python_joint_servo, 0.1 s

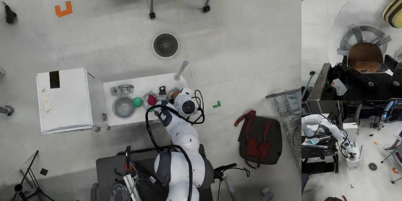R joints -20 78 5 -84 21 176 -54, 639 -184 50, 26 4 -97, -24 97 -3, 87. Camera 496 -5 1439, 10 0 -99, -10 -99 -1
arm.servo_j([-0.345, 1.354, 0.082, -1.472, 0.372, 3.068, -0.951])
arm.gripper.move(0.087)

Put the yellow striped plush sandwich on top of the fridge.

arm.servo_j([-0.357, 1.348, 0.092, -1.484, 0.372, 3.076, -0.960])
arm.gripper.move(0.088)
